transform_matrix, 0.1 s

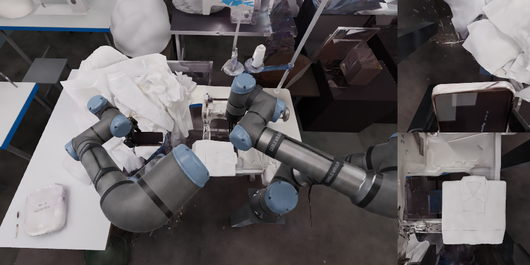R 303 -112 354, 0 1 -100, -100 0 0, 88. L 289 340 253, 2 -27 -96, 100 8 -1, 81. Camera -162 24 1166, 48 1 -88, 3 -100 0
right matrix: 0.002 -1.000 -0.003 0.303 -1.000 -0.002 0.014 -0.112 -0.014 0.003 -1.000 0.354; gripper: 0.088
left matrix: -0.075 0.997 0.015 0.289 0.960 0.076 -0.268 0.340 -0.268 -0.005 -0.963 0.253; gripper: 0.081

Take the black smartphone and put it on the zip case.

right matrix: 0.002 -1.000 -0.001 0.300 -1.000 -0.002 0.001 -0.141 -0.001 0.001 -1.000 0.364
left matrix: -0.348 0.932 0.102 0.234 0.890 0.363 -0.277 0.457 -0.295 -0.006 -0.955 0.249; gripper: 0.041
